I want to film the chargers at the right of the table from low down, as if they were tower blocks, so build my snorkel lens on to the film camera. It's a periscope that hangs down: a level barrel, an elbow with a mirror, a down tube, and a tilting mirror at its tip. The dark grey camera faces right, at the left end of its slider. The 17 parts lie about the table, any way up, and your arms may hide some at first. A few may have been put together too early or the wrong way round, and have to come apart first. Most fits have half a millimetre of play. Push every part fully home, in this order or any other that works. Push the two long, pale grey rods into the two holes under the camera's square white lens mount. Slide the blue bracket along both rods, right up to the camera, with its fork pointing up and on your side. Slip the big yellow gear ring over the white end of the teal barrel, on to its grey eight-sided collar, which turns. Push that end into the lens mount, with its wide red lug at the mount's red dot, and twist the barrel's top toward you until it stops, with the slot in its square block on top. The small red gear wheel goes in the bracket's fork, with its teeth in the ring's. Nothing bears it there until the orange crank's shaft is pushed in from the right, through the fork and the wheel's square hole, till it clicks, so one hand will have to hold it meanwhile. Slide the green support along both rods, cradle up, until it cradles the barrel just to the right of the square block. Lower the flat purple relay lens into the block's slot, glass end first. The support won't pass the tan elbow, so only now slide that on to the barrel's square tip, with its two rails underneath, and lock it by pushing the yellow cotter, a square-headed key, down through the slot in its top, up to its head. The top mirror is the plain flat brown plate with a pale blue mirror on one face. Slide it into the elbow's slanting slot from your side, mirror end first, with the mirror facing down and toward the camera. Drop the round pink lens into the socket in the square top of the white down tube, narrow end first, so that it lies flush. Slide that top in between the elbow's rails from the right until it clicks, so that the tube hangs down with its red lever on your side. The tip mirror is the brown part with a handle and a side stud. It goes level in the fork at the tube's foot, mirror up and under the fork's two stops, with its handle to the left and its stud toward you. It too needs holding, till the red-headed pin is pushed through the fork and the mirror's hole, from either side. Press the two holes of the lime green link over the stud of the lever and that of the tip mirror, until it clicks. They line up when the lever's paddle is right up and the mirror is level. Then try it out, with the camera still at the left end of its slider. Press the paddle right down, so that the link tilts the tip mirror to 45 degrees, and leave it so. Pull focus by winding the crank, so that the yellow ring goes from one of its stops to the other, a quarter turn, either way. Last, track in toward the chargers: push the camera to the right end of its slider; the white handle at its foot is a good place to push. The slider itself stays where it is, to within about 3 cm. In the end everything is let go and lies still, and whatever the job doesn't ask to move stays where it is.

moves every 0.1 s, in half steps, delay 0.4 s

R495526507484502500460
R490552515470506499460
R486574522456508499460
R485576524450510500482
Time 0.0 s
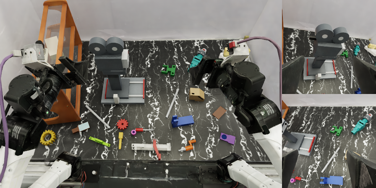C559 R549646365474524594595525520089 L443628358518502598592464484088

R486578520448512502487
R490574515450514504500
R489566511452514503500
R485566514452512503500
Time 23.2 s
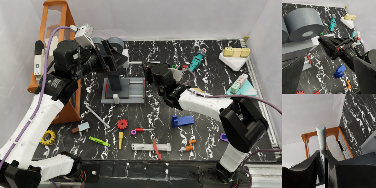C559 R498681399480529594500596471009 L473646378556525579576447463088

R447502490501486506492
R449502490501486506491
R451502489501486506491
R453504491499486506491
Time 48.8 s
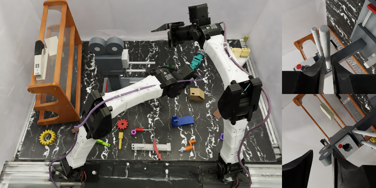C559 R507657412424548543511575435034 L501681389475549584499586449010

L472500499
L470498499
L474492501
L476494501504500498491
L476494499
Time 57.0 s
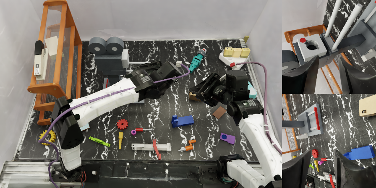C559 R549686364462557573570569481041 L491669381486547587525587457034

R495576454517492440500
R493580458517496440500
R494576468516502444500
R498564482518508450500
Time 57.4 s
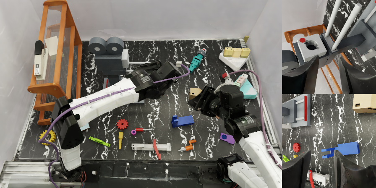C559 R547692354465556575584554499041 L491669381486547587524587457034

R501552494519512458500
R496546498520514466500
R492542499519512472500
R490536499518512478500
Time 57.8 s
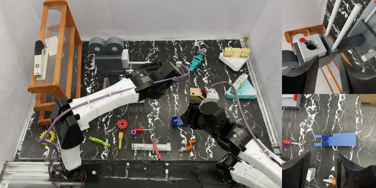C559 R540702345470558576594531514041 L491669381486547587524587457034

R492530501516510482500
R501518506515512490500
R503516506513510490500
R502518504511510491500
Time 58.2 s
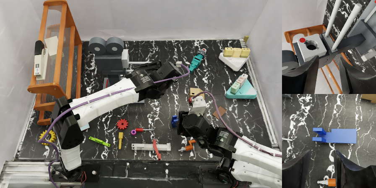C559 R536709342479558579598513517041 L491669381486547587524587457034

R500522500511506489500
R498522500509506489500
R498518500509506491500
R498518500509506491500
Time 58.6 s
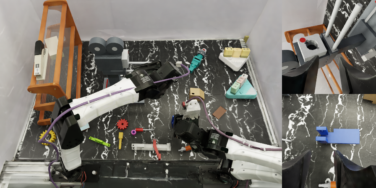C559 R534710341482555581598508516041 L491669381485547587524587457034

R500516500509504493500
R504510504509504495500
R509506505510506497500
R511508505508506495500
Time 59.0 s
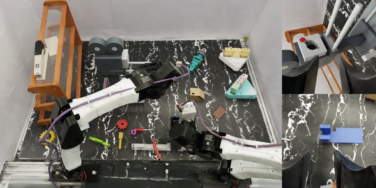C559 R532713340484555582599504517041 L491669381485547587524587457034

R512510503507506493500
R514512502505504493500
R512512501505504493500
R512508501
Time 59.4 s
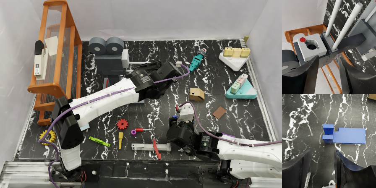C559 R530713340484554583598504517041 L491669381485547587524587457034

R504502502
hold
hold
hold
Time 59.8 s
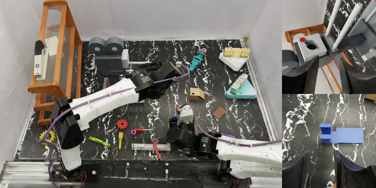C559 R532714340486552584599501516041 L491669381485547587524587457034

hold
R499508508
R498514518
R497520525
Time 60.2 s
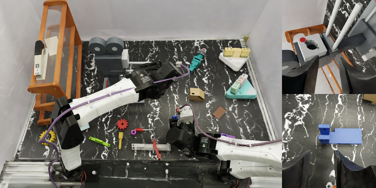C559 R532714341487551585599500515041 L491669381485547587524587457034

R493522529
R487520526498492502500
R483518524498490502500
R482510518498490504500
R482508516498490504500
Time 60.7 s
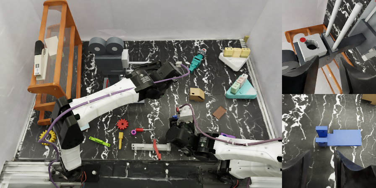C559 R533716343490551586599499512041 L491669381485547587524587457034

R481506514498490504500
R486510516498490502500
R487510513498492500500
R487508513498492500500
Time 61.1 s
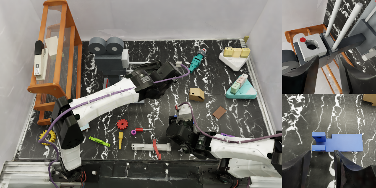C559 R533720346490551586599499512041 L491669381485547587524587457034

R485508512498492502500
R487506510498492502500
R489504505498492502500
R490500503498492502500
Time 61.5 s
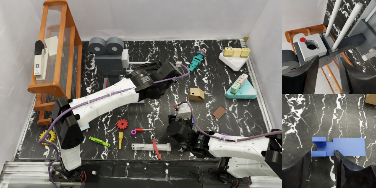C559 R532721348489550586599499513041 L491669381485547587524587457034

R490498501498492502500
R492500501496494500500
R494500501496494500500
R494500501
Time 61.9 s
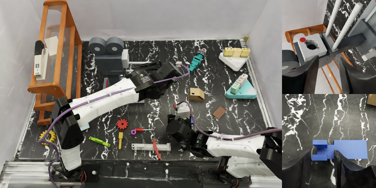C559 R531722349488550586599500514041 L491669381485547587524587457034

R494498501
R494496501
R496496500
R496494502
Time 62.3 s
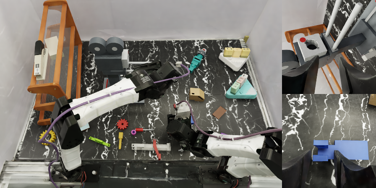C559 R531722350487551585599500515041 L491669381485547587524587457034

R498494502
R498494502
R498494502
R498494502
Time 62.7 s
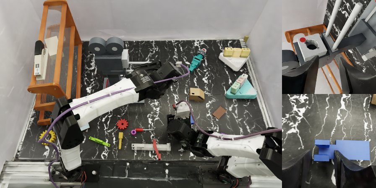C559 R531723349486552584599500517041 L491669381485547587524587457034

R498494502
R498494502
R498494502
R498494502
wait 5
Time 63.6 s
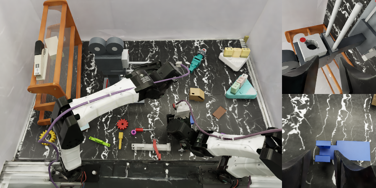C559 R530722350485551585599500517041 L491669381485547587524587457034

hold
R502502500500500500460
R502502500500500500460
R502502500500500500473
R502502500500500500481
R502502500500500500481
